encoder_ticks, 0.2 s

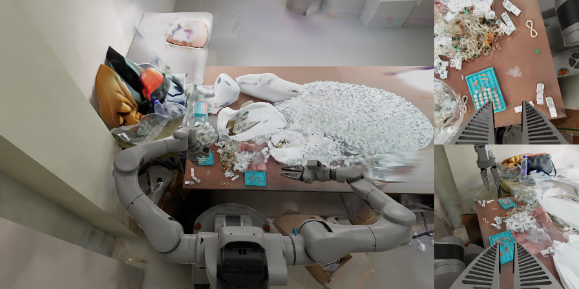R joints 65 -88 -174 -88 63 25 54, 461 -273 174, 32 81 -49, 93 -37 0, 24. L joints -40 49 125 -104 -24 30 -54, 555 207 123, 15 -6 -99, -95 26 -16, 50. Camera -131 50 1296, 57 3 -82, 2 -100 -3
2786,1050,73,1047,2763,2328,2662,24,1597,2609,3475,870,1780,2391,1433,50

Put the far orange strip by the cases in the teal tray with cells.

2786,1050,73,1047,2763,2328,2662,25,1549,2680,3492,793,1782,2433,1433,50
